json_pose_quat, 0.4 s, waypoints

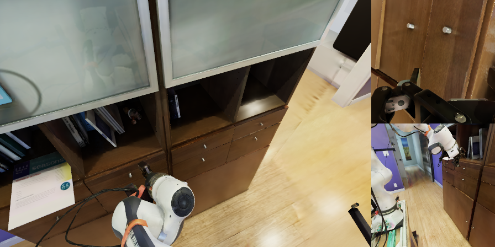R 653 49 366, 70 18 -69, 67 18 72, 87. Camera 229 63 1123, 61 -27 -74, -40 -92 0
{"arm": {"position": [0.653, 0.049, 0.366], "rotation": [0.241, 0.559, 0.730, 0.311], "gripper": 0.087}}

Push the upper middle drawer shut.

{"arm": {"position": [0.638, 0.053, 0.365], "rotation": [0.229, 0.556, 0.738, 0.307]}}
